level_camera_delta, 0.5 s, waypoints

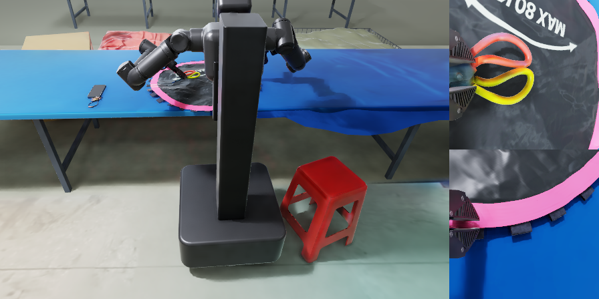R 249 843 1912, -7 92 40, 99 0 16, 10. L -243 800 1751, 46 75 47, 71 1 -71, 31. Camera 894, 2 62 78, 100 -3 0

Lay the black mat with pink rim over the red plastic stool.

R703490489499509500490 L500500500500500500469
